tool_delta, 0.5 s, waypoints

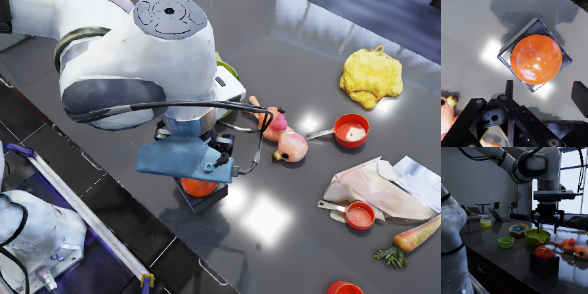R -49 528 239, 0 100 0, -99 1 16, 68. Camera 723, -1 89 45, 100 1 0

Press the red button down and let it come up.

R502506486499500500519
